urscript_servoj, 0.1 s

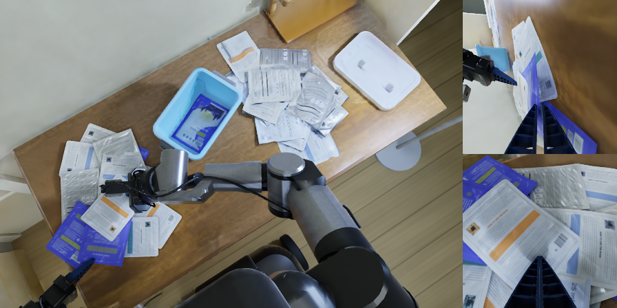R joints -52 -20 57 -74 130 -45 81, 428 114 33, 27 56 -78, 91 -42 1, 0. L joints -3 57 -18 -68 -47 -67 116, 311 292 47, 31 -82 -49, -17 46 -87, 6. Camera 191 -97 1009, 18 -11 -98, -53 -85 0
servoj([-0.9125, -0.3541, 0.9942, -1.2976, 2.2644, -0.7888, 1.4094]) # right
rq_move(255) # right
servoj([-0.0538, 0.9993, -0.3085, -1.1849, -0.8127, -1.1710, 2.0174]) # left
rq_move(239) # left

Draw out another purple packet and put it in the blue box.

servoj([-0.9133, -0.3541, 0.9954, -1.2952, 2.2614, -0.7953, 1.4109]) # right
servoj([0.0151, 1.0437, -0.2480, -1.2681, -0.7499, -1.1837, 1.9968]) # left
rq_move(255) # left
